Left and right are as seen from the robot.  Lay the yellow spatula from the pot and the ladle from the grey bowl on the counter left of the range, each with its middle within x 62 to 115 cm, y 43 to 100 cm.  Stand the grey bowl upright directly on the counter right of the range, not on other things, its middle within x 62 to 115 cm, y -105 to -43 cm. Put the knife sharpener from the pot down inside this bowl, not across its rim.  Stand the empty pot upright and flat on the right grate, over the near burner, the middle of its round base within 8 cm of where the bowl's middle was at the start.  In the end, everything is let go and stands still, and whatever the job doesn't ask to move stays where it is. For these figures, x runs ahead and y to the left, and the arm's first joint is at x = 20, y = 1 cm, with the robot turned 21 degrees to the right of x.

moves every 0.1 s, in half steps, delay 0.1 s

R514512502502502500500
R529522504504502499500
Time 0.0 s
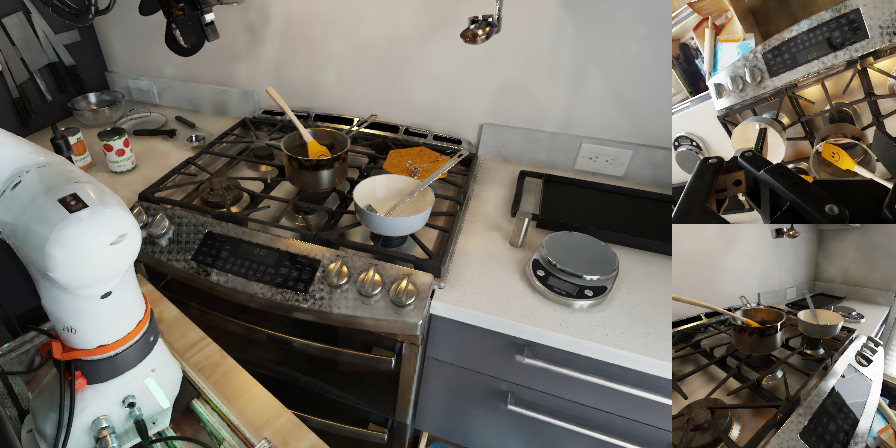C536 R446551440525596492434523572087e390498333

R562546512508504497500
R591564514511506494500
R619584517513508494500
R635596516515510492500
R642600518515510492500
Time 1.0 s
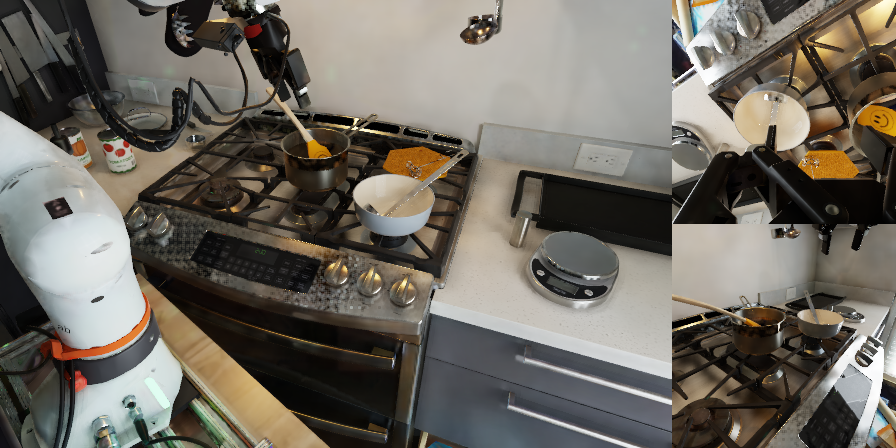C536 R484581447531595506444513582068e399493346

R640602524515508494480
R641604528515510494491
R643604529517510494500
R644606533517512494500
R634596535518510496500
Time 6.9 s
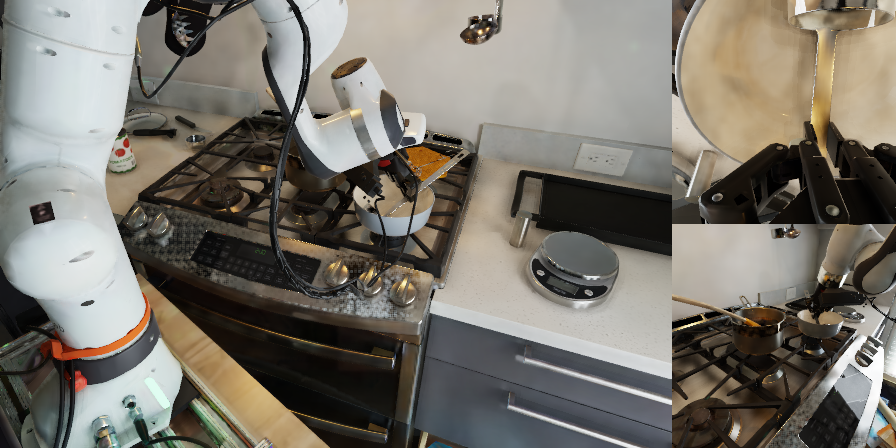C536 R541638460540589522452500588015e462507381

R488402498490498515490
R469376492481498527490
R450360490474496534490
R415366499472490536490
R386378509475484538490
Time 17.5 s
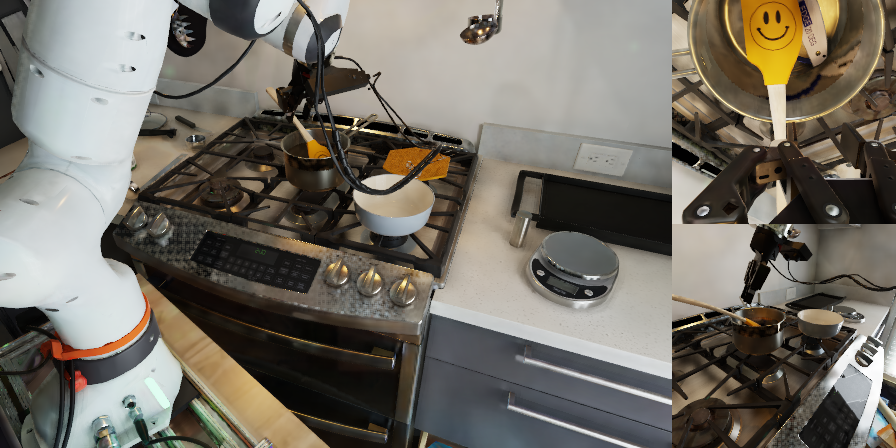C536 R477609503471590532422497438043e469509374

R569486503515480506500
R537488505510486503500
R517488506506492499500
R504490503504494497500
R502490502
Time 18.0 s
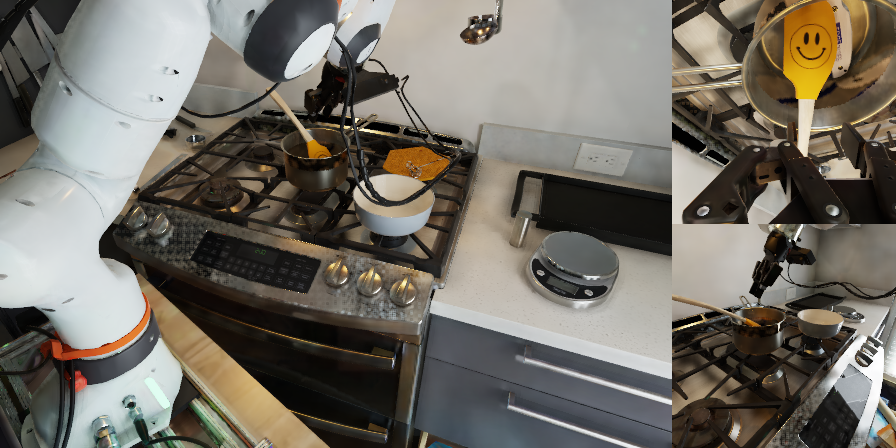C536 R488608503464586535428498430043e478516371

R504490499
R506492499
R506494497
R506496497
R504498497
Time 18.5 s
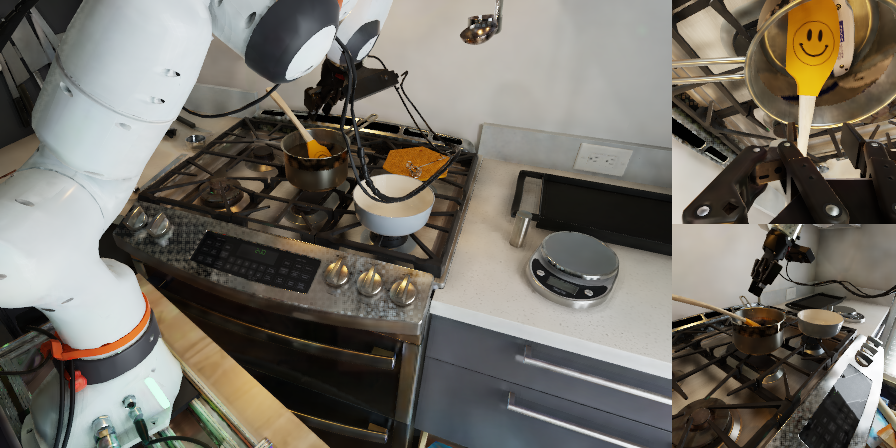C536 R488607504464587535430500429043e478516371

hold
hold
hold
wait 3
R489522508498504500500
R480542517498506500500
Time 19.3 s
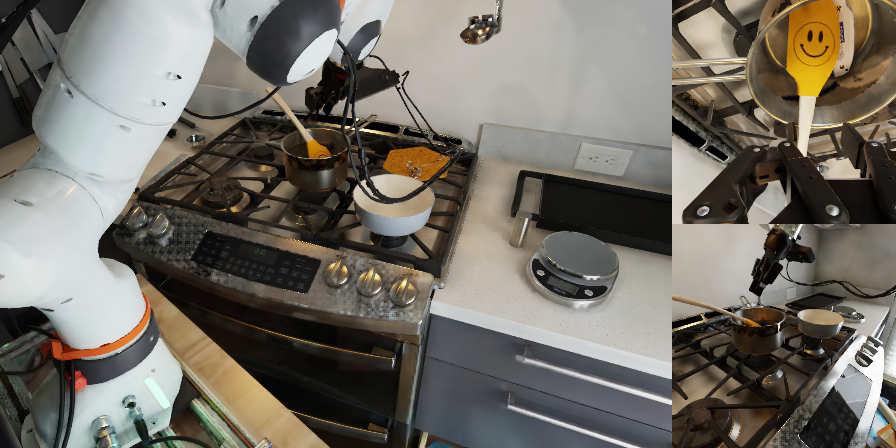C536 R488607504464586535430500429043e479517370

R465570529500510500500
R457592540502512498500
R459592540502510498500
R467580537502508498500
R480566531503506496500
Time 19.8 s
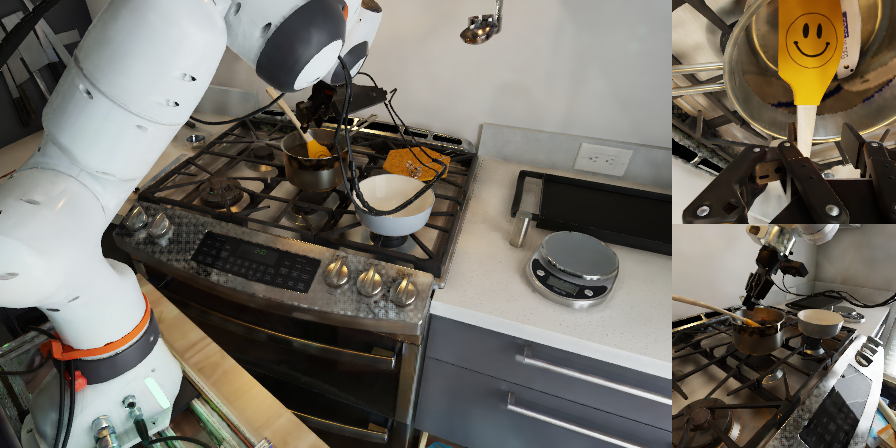C536 R482617507464587535427498431043e480520375

R488556530503506496500
R497540521503504496500
R500526516503504496500
R506514513503504496500
R510508513503504496500
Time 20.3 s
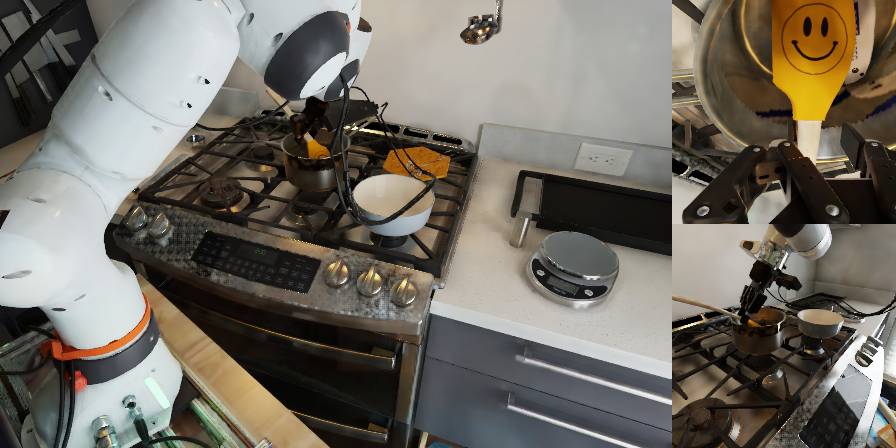C536 R478626510464586535427497432043e481524380

R510506511503504496500
R510506511503504496500
R505506509
R503504506
hold
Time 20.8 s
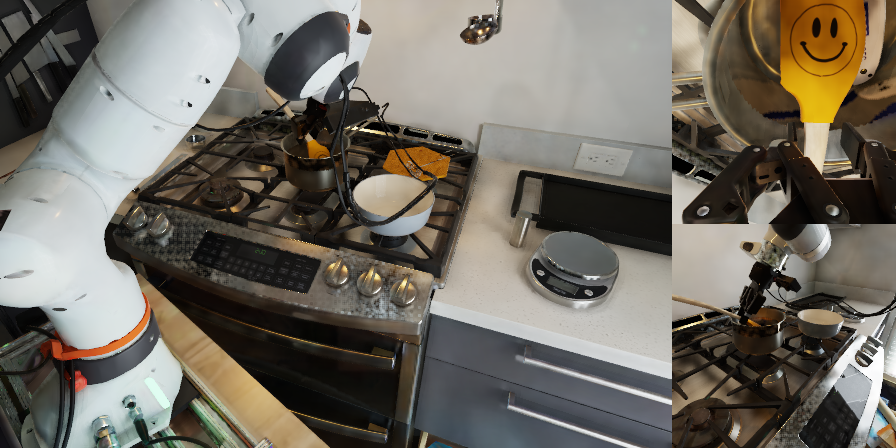C536 R478627512465586537426499433043e481524380

hold
R504498497
R504498497
R502498498
R502498498
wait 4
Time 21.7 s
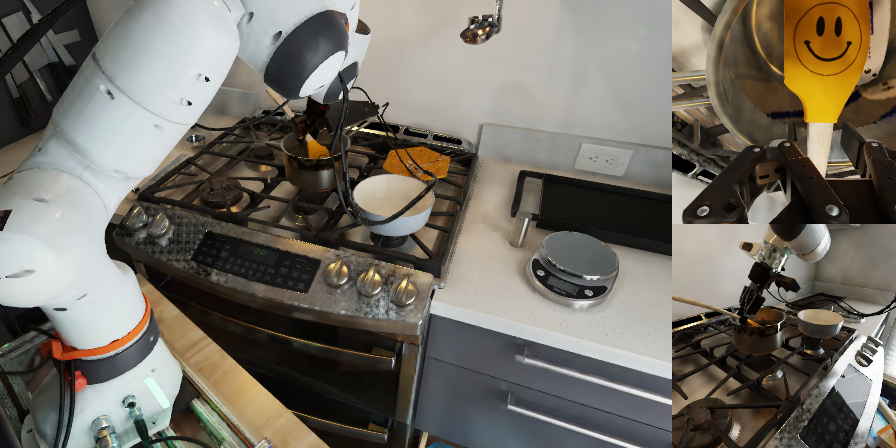C536 R479627512466586537426500433043e481524381

hold
R497502496
R497502496
R497500496498500500460
R497500496498500500460
R497500496498500500460
R497500496500500500471
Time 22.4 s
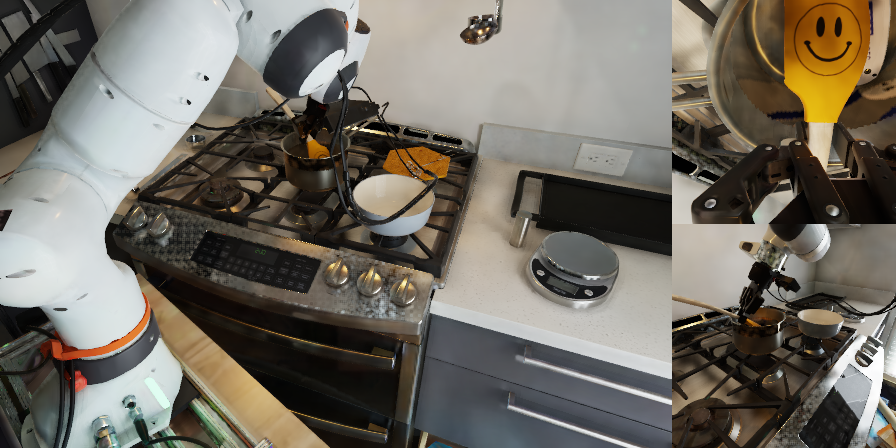C536 R479627512467587537425500433024e481524381

R497500496500500500480
R497500496500500500480
R497500496500500500480
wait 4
R498480500
R494458503
R486438502491500495490
R478424501484500488490
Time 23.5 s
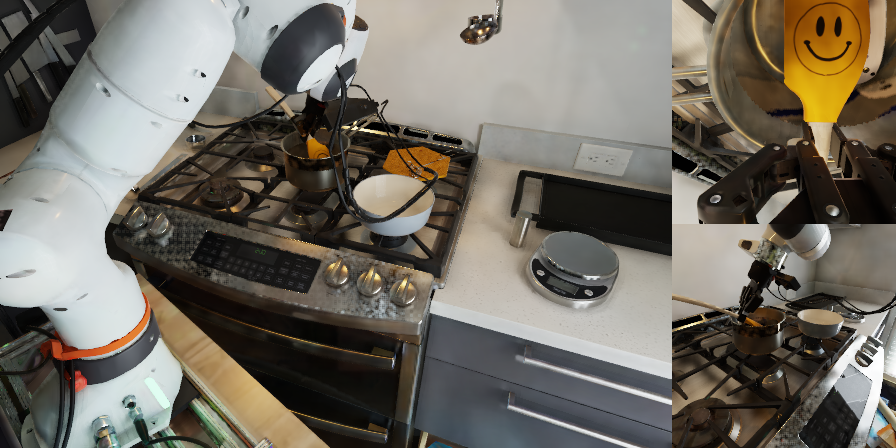C536 R479626512467587537425500433019e480523381

R457416496471500476490
R441414496459500463490
R403430499463494465490
R375448500474492469490
R356472497485490478490
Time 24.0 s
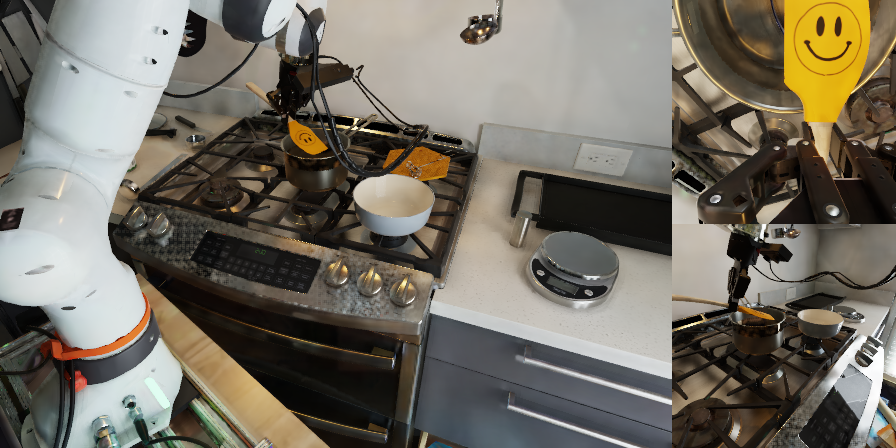C536 R468614511478595521426498433019e466512385

R353496489490488485490
R351512485492488489490
R347516486495486491490
R340514493497486492490
R334510498499486492490
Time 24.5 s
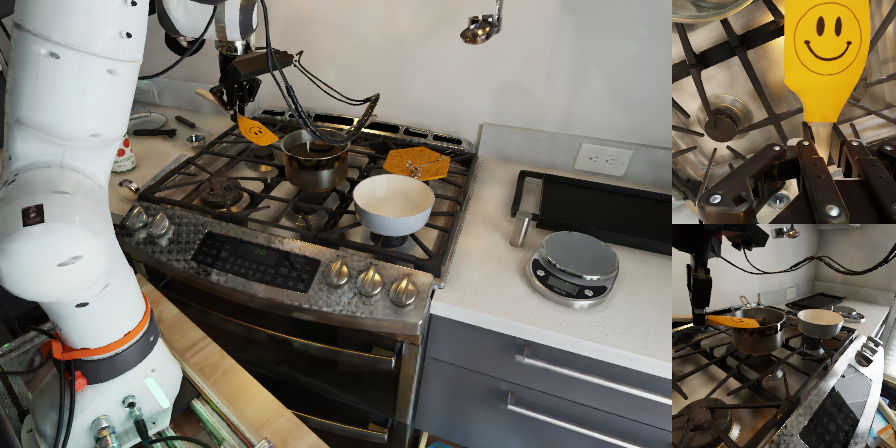C536 R434612509487599511432499427019e450506390

R331508500499486492490
R329508502499486494490
R329508504499486494490
R333510504499486494490
R334514508497486494490
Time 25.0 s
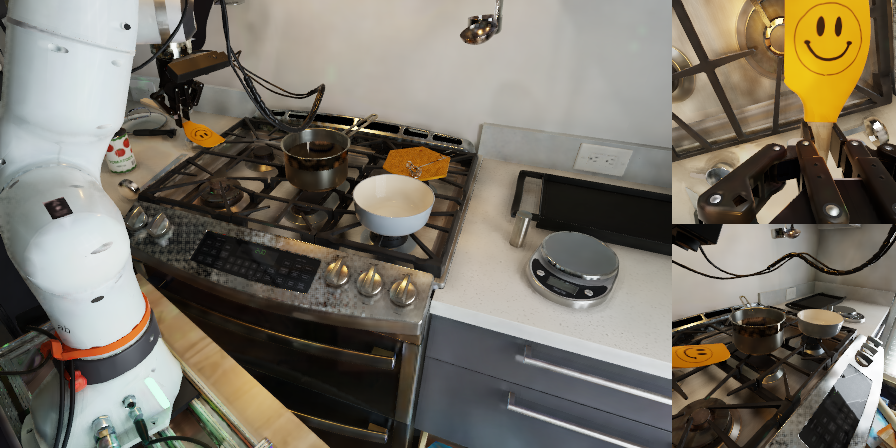C536 R400613507490599508438500421019e440505396

R332516512496486497490
R329524517494486497490
R325532521494486499490
R324544523492486499490
R324552523490488499490
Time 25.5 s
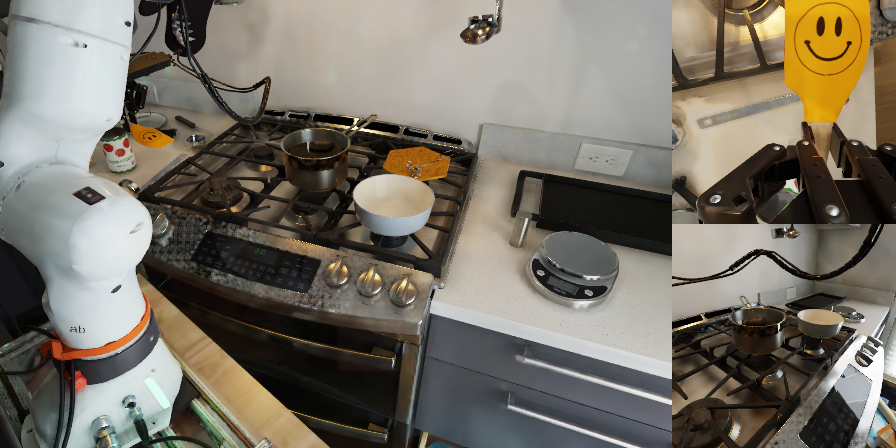C536 R371614505495600507445503417019e431508402

R332558526490488499490
R342562527490488497490
R375558529492492499490
R401554529492494499490
R441544528492496499490
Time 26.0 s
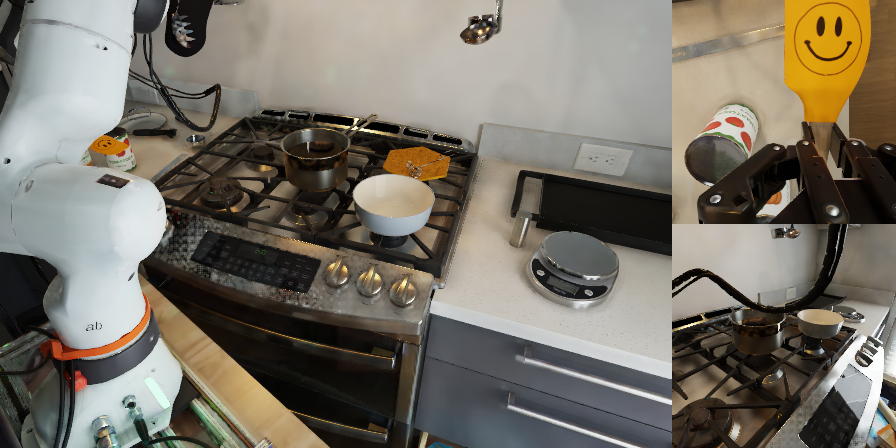C536 R338621504497600504452502412019e417519415

R471534526494498499490
R487528524
R494524519
R494522515
R493524511
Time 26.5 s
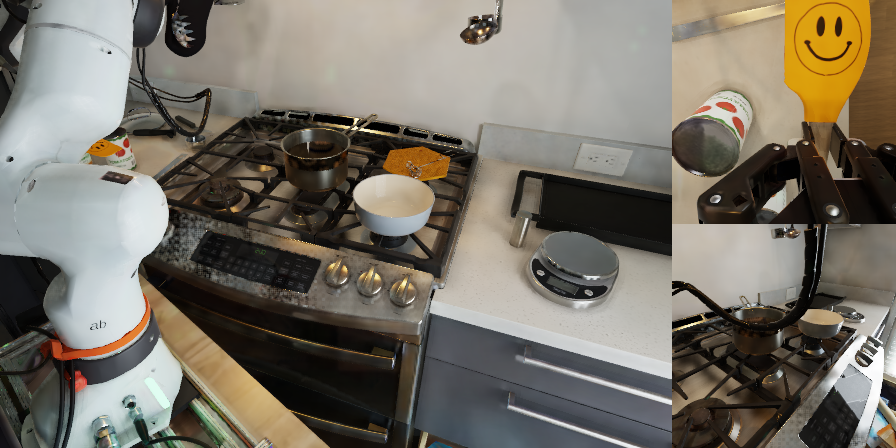C536 R334623506497600503453501412019e413525419

R491522509
R491518509
R495510507
R499502504
R500496502
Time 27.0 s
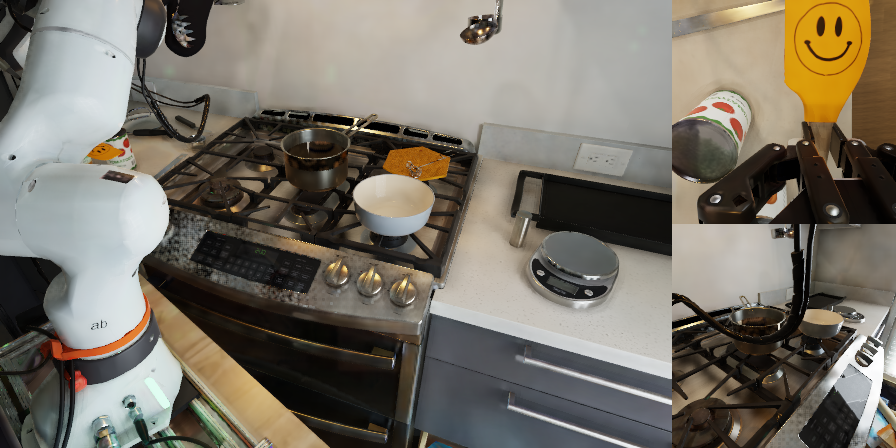C536 R333626508497600501453500412019e412528421

R502492498
R501494496
R501496496
R501496496
R503496496
R503496496
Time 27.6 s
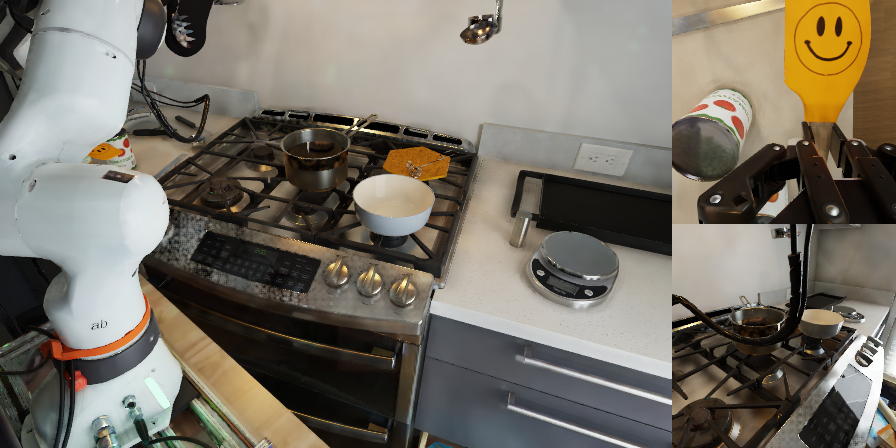C536 R332626508497600501453500412019e412529421

R503496496
R503496496
R488510500
R472528504500498500490
R447558511500494500490
R426588522500490500490
R425614528500492502490
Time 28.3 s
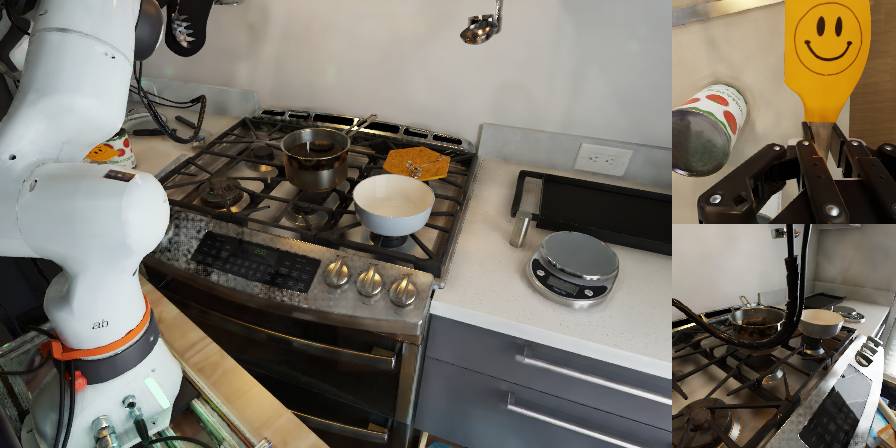C536 R329628507498600501455500410019e410531422

R432630531
R454624530
R470612530
R480590531503502506490
R486572528503502506490
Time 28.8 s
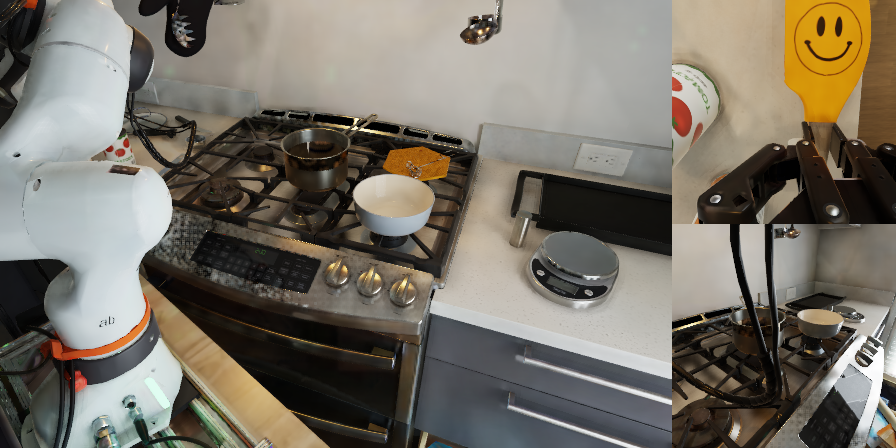C536 R321647508499600500459499409019e402543426

R485560524505502505490
R483556522505502505490
R483544520505502505490
R484534518505502505490
R484526518505502505490
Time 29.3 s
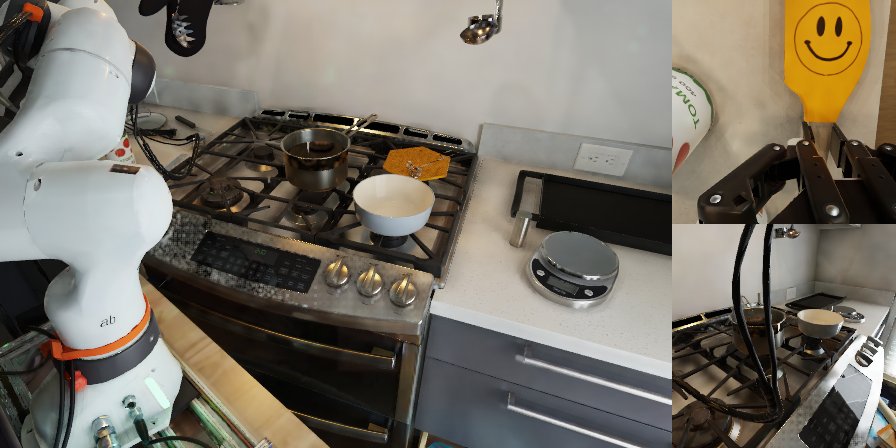C536 R321655509499600499458499409019e401549428

R486520518504500503490
R486520518504500503490
R486520516
R488520514
R491516509
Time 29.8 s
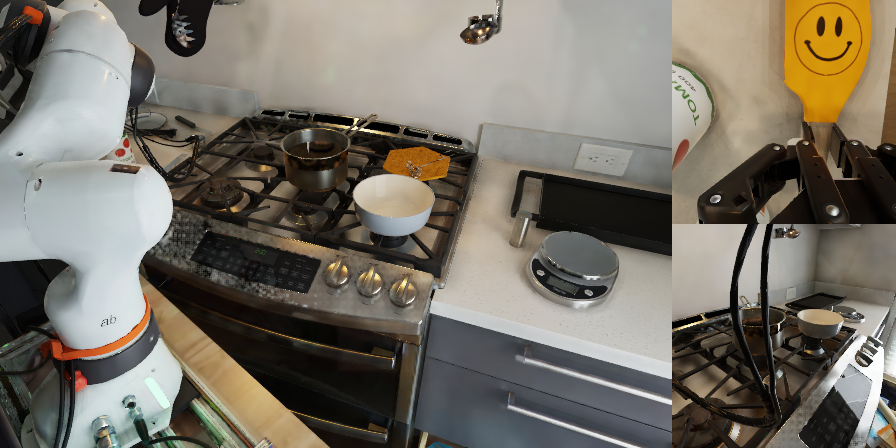C536 R320656510498600501458500409019e400550428

R497508506
hold
R500496502
hold
hold
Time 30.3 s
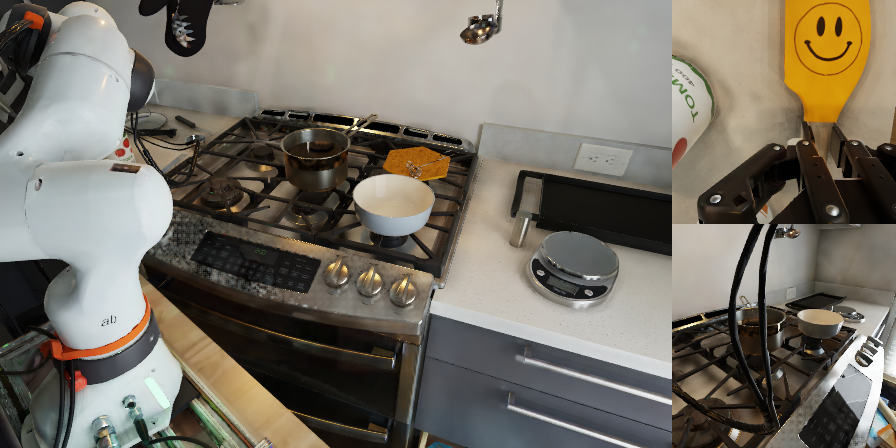C536 R319658511497600501458500409019e399552428

hold
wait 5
R502500498500500500518
R502500498500500500518
R502500498500500500518
R502500498500500500510
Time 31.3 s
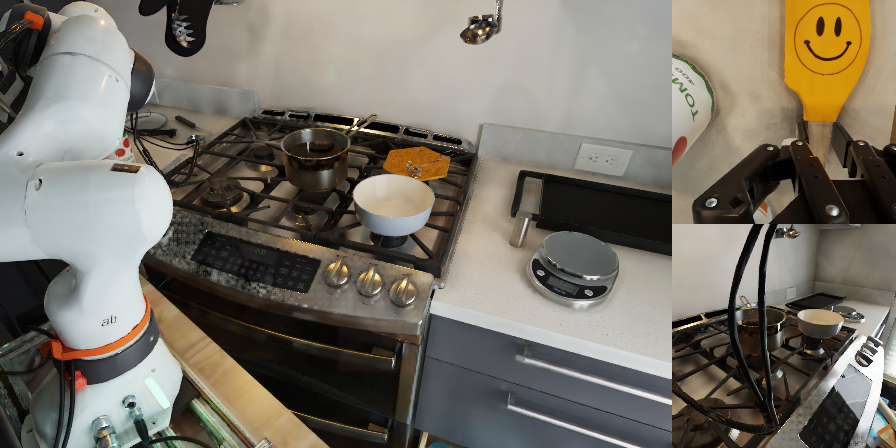C536 R319658511497600501458500409032e399552428

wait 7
R502476498
R504452497
R506410497
R507374493
R532352484
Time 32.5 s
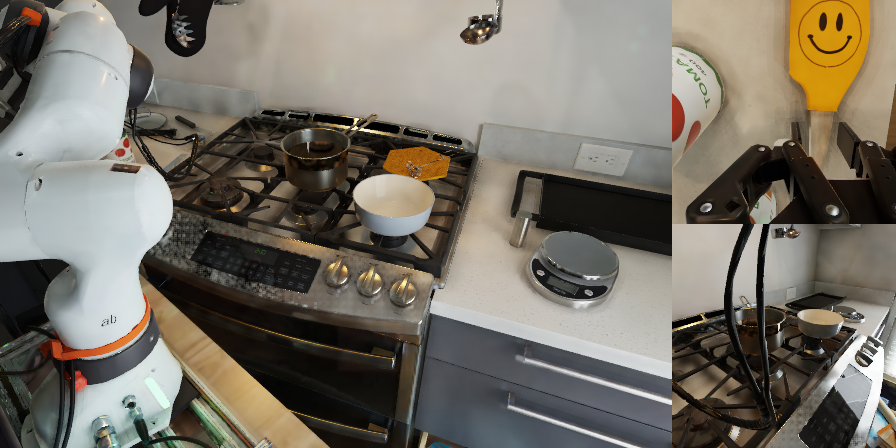C536 R319652513496600504458502409037e400549428

R555344475492502499500
R603364468488500500500
R641386465486500498500
R666408462484500498500
R674420459484498500500
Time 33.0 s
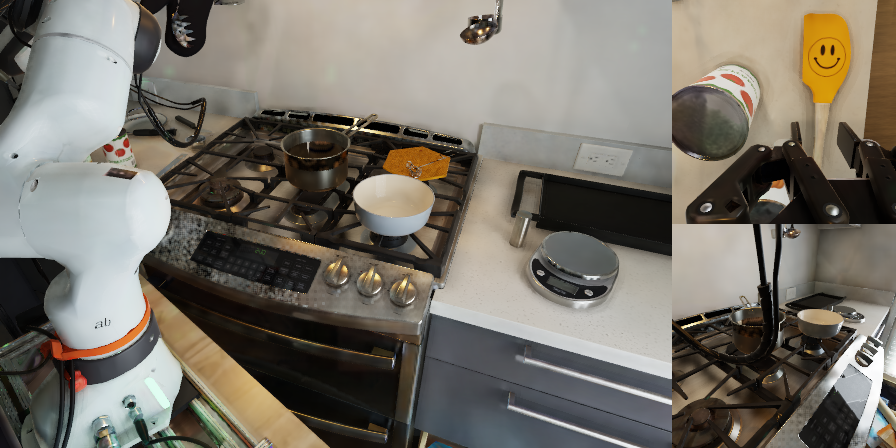C536 R331627514495600503457500410037e410533423

R676430455486498500500
R673436451486498500500
R671446449486498500500
R669452449486498500500
R669462451488496500500
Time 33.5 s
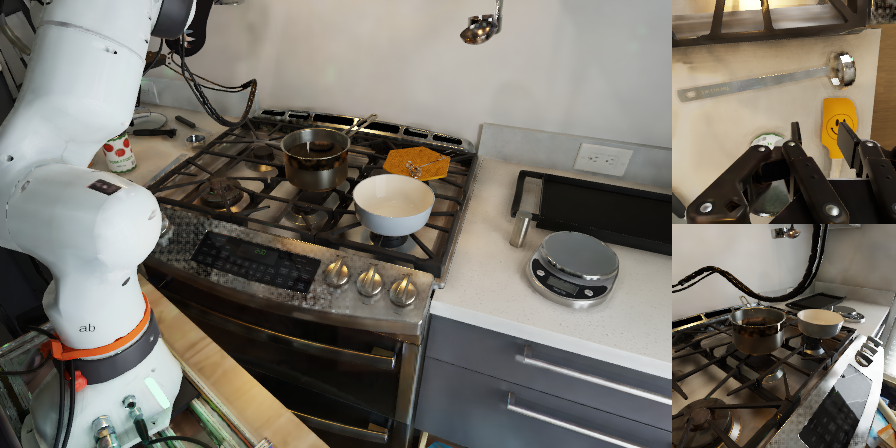C536 R365617513494600497457494410037e428520415

R667470454488496502500
R666476456488498502513
R664478458488498502513
R660480461488498504509
R659478463488496504500
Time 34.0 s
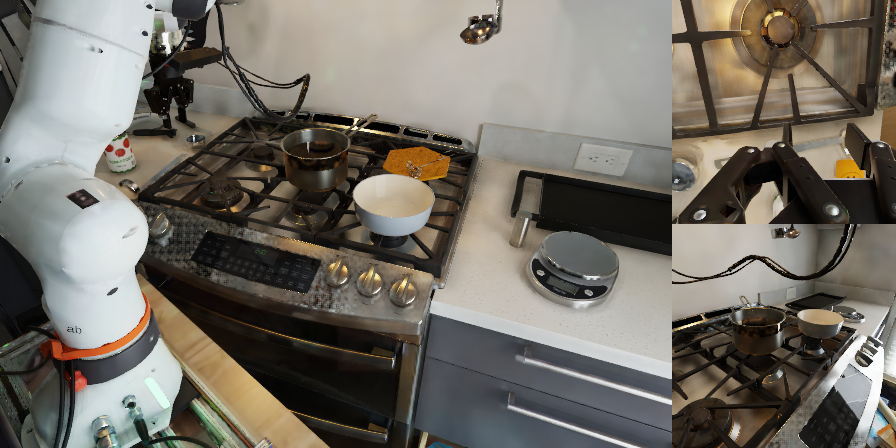C536 R400615509494599492456490411050e439513406

R657478465489496506500
R657478467489498506500
R658478471489498506500
R656476475489498506500
R655474482489498506500
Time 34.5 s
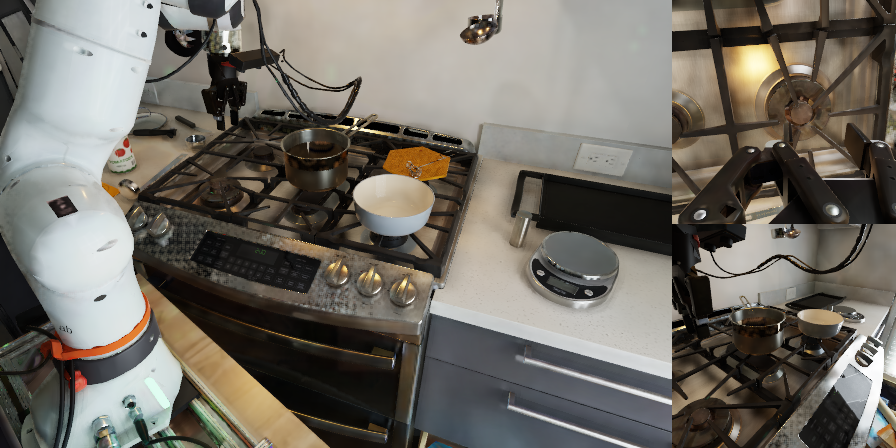C536 R435615505494599487457485411049e448511400

R653472486489498508500
R652476490489498510500
R653480496489498511500
R639486502491498511500
R628492505491498511500
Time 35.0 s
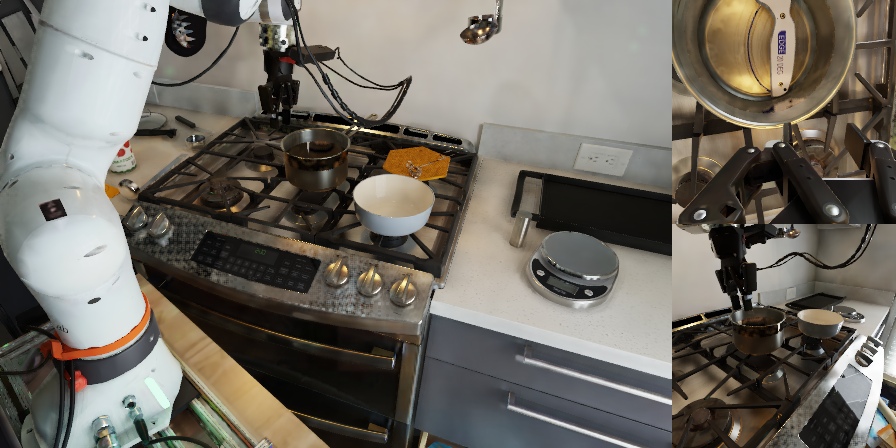C536 R468612500494598481456481412049e455513398

R596494509493498511500
R570494511493496509500
R536494511495496509500
R514492512497496506500
R502492512497498504500
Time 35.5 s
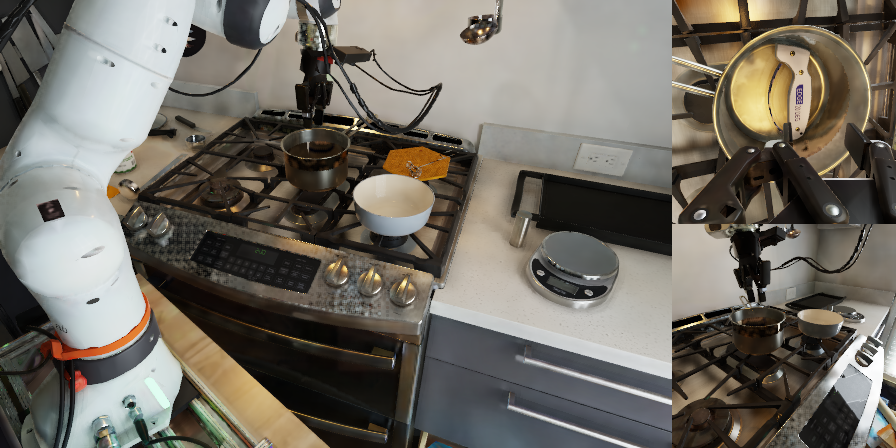C536 R485612499491597479457477413049e461519400

R497490508
R495490509
R495492509
R497494508
R499496508
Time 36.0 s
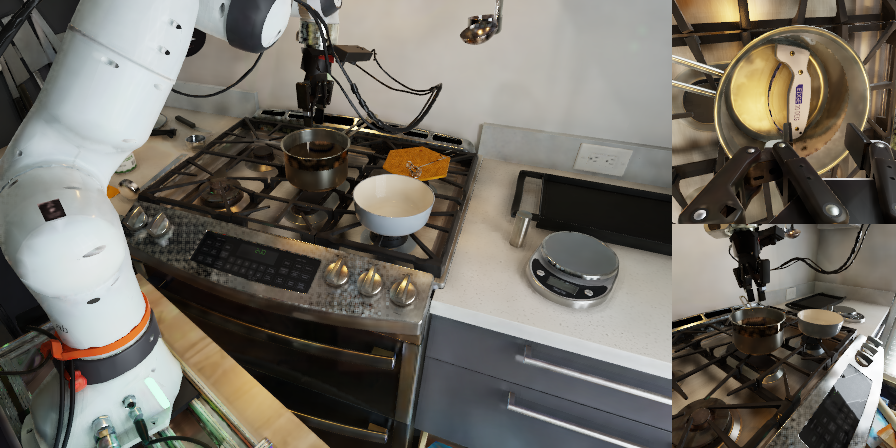C536 R485612500491597478458476413049e462521401

R501498506
hold
hold
hold
hold
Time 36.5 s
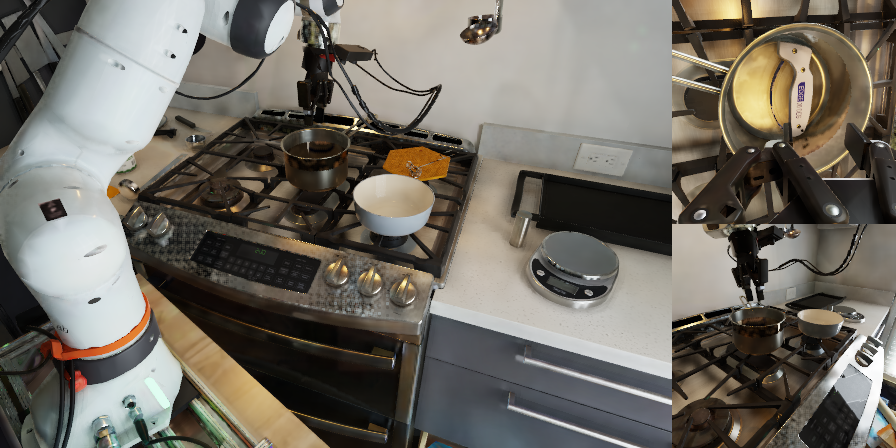C536 R485612501489597477458475413049e462522403

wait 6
R497522490
R494544485
R491572479498500500500
R491592479
R494580485
R494584485
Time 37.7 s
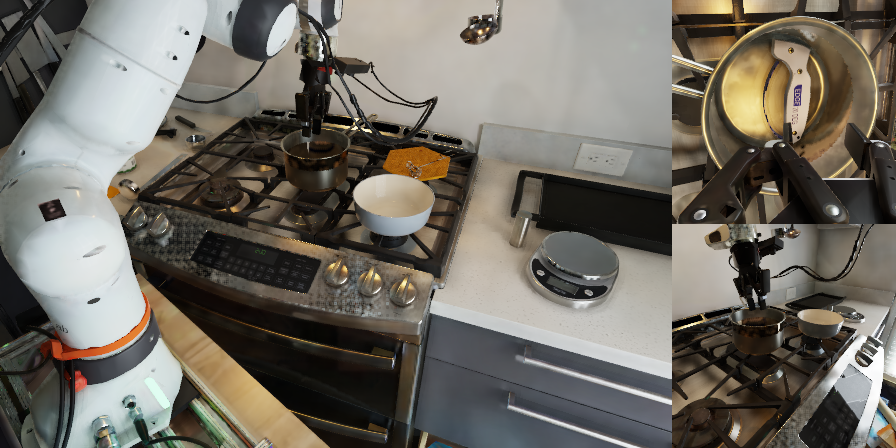C536 R483620498489596475460472413049e463523402

R494584483504506499500
R496566486504506497500
R496564486504506497500
R496560488504506497500
R497548492505506495500
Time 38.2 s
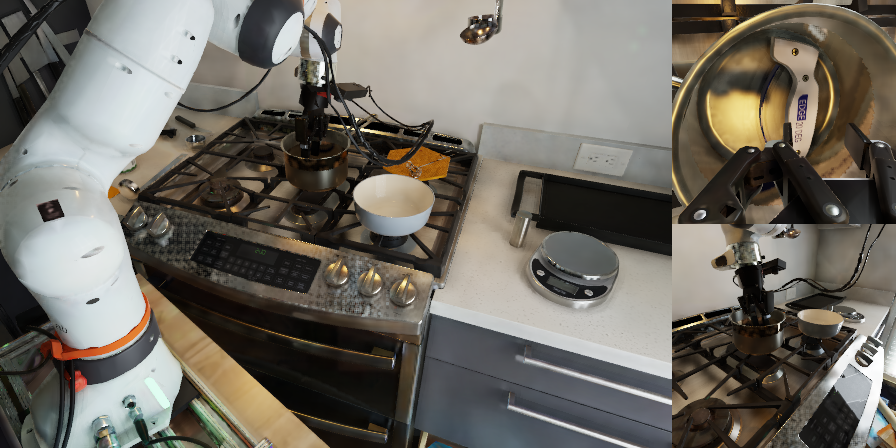C536 R482631495488596474461472412049e465525403

R499544492505506495500
R499542492503506496500
R499532494504506497500
R499532496504506497500
R499532496506506497500
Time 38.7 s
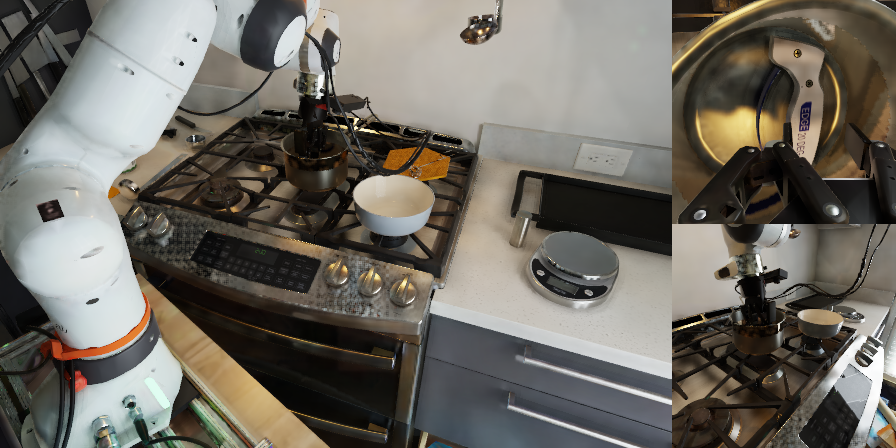C536 R481638494488596474461472412049e466526403

R499532496506506497500
R499528496504508497500
R501526496503508496500
R502528498503508496500
R500530498503506496500
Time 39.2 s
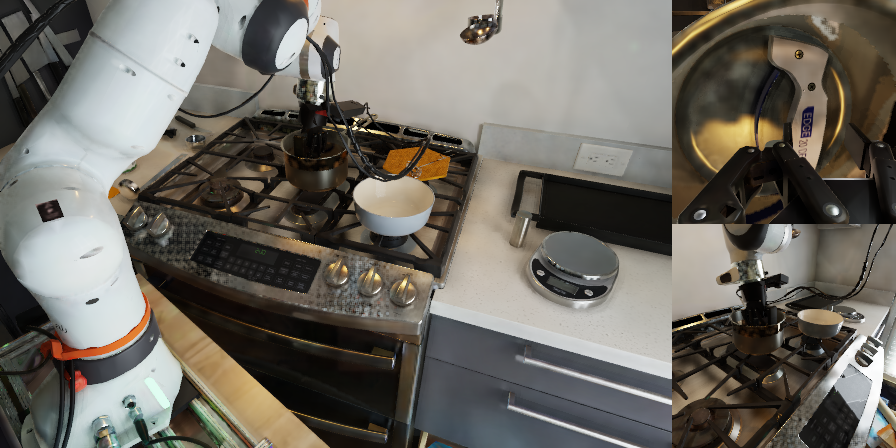C536 R480641493488596474461472412049e467527403

R500530498504506497500
R500524500504506497500
R500520500504506497500
R500516500504506497500
R500514500504506497500
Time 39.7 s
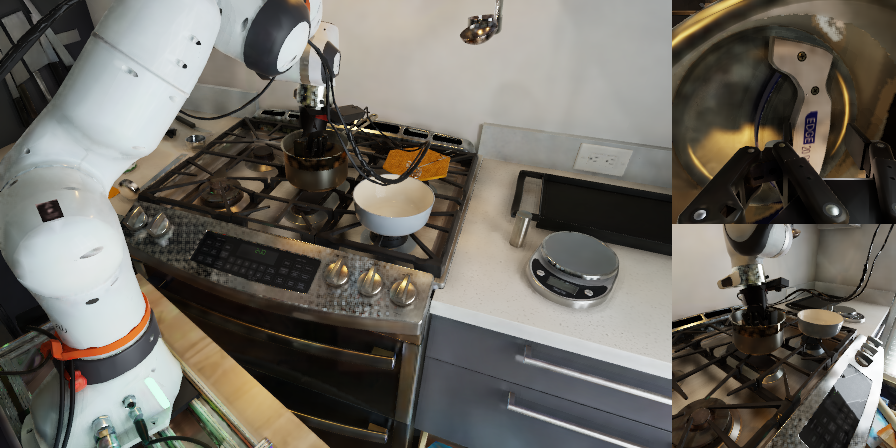C536 R480644492488596474461472412049e467528403

R500512500503506496500
R500512500503506496500
R500510500504504497500
R500504498
hold
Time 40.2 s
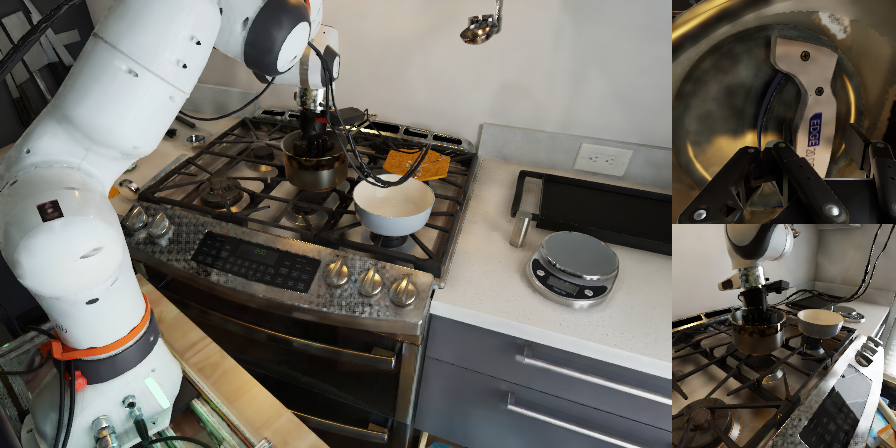C536 R480645493488596476459473413049e467528403

hold
hold
R501498496
R501498496
R499498496
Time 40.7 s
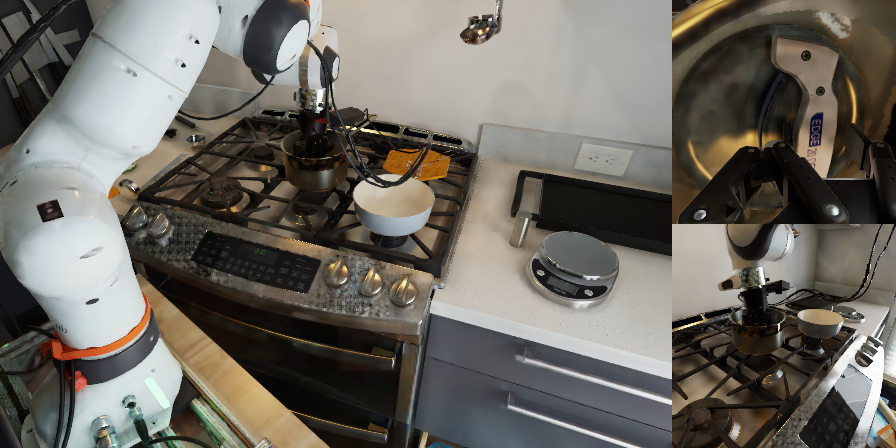C536 R480646493489597477458474413049e467527403

R499498496
R499498496
hold
R500498498498500500460
R500498498500500500460
R498498498500500500460
R498498500500500500464
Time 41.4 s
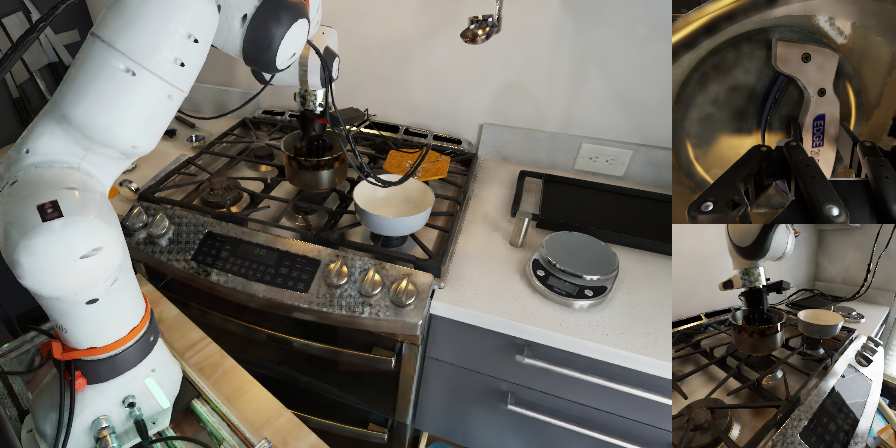C536 R481645492489597477458474413033e467527402

R500498502500500500468
R500498502500500500468
R500498502500500500468
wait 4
R501480508
R504462512
R506436517
R507416521
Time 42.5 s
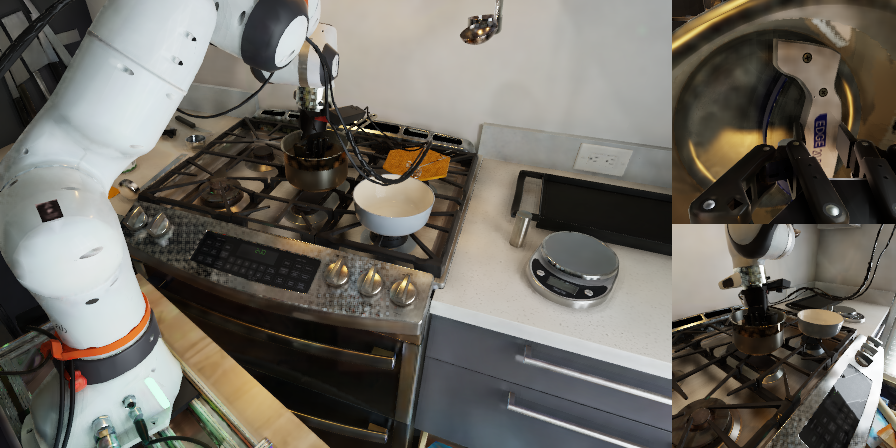C536 R481644493490597477458475413031e466526402

R506394527
R506378531
R508364533501500504490
R511356535503502504490
R539386493504506503490
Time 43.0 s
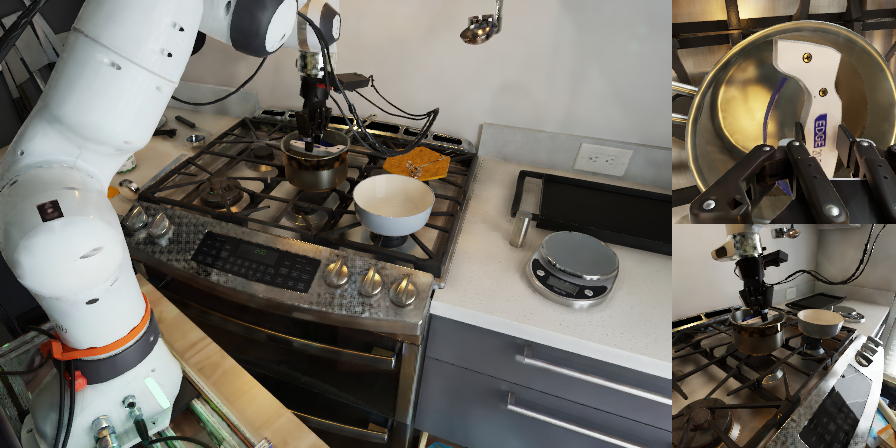C536 R484624497491597478455476414031e463521400

R568418449508508501490
R592460405508508501490
R607486377508508501490
R606504369510508499490
R602512368512508498490
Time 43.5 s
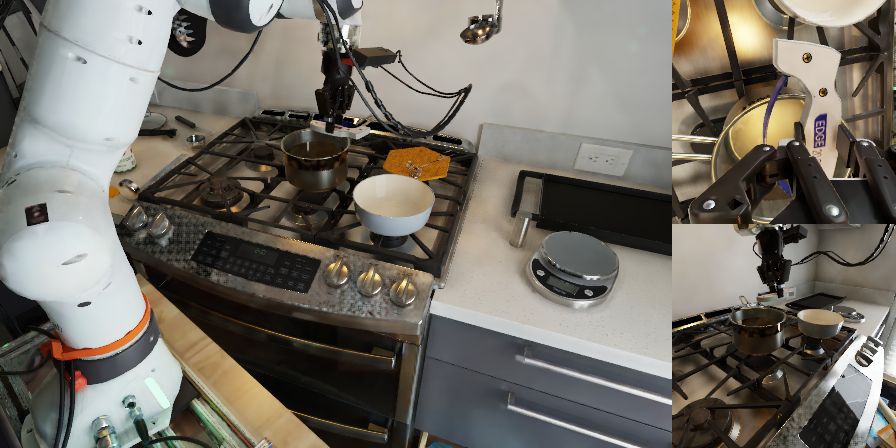C536 R500610486492598482449480416031e462512390

R594520371512508496490
R592526371513508494490
R585536382513506494490
R579542393511504494490
R558538420510502497490
